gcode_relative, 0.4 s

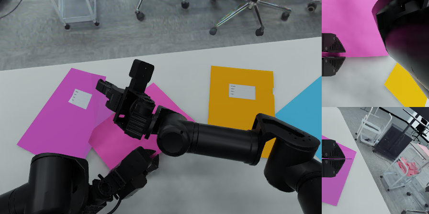R 548 157 98, 69 51 -51, 4 -74 -67, 1. L 311 21 54, 47 -45 -76, -82 -55 -18, 9. Camera 165 12 770, 39 -4 -92, -11 -99 0

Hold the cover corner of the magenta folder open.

T1 G91 G1 X-0.6 Y0.9 Z0.2 A0.1 B0.1 C0.1 S0.0
T2 G91 G1 X12.9 Y22.2 Z-19.7 A-5.1 B-6.5 C2.9 S0.0
